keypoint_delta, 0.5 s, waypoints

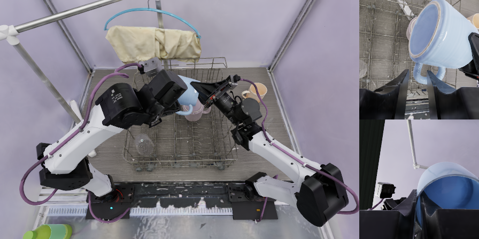R 45 473 406, -67 -31 68, -24 95 20, 7. L -34 489 344, 17 60 78, 93 -35 8, 29. Camera 856, -1 87 50, 100 1 0

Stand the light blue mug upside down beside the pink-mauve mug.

R502496498502496500503482498 L476479461504512489512508492
